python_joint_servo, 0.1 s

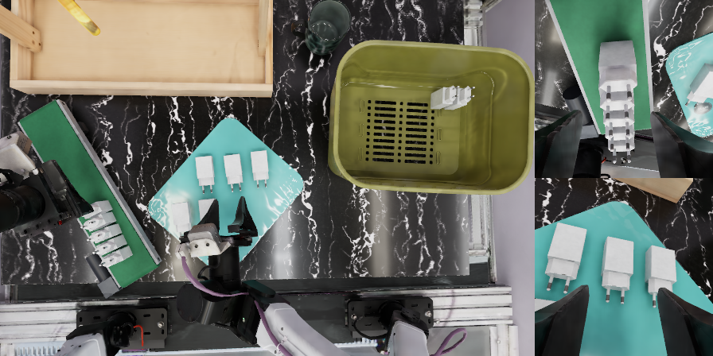R joints 72 114 60 19 64 13, 272 58 102, 97 7 -24, 14 -94 31, 56. L joints 9 91 78 -71 1 -13, 267 341 156, 12 1 -99, 38 -93 4, 56. Camera 313 0 741, 1 -4 -100, -2 -100 4
right.servo_j([1.264, 1.983, 1.054, 0.329, 1.122, 0.224])
right.gripper.move(0.056)
left.servo_j([0.164, 1.580, 1.357, -1.233, 0.015, -0.231])
left.gripper.move(0.056)

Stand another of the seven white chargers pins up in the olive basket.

right.servo_j([1.323, 2.082, 1.066, 0.502, 1.217, 0.341])
